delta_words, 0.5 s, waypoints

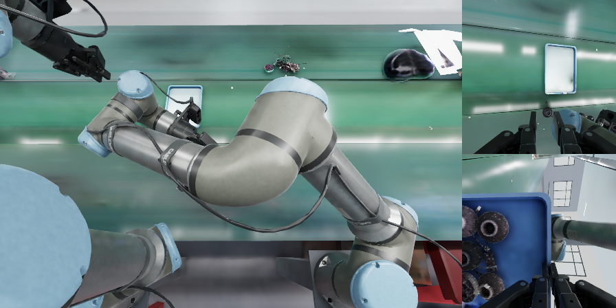R -17 594 253, 88 11 -47, 10 -99 -5, 6. L -360 476 448, 28 95 16, 96 -28 1, 26. Camera 759, 0 91 40, 100 0 0

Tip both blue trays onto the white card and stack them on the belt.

R left 39 away 20 tipnear 9 tipright 17 close 6 L left 100 up 89 near 41 tipaway 4 tipright 7 close 1
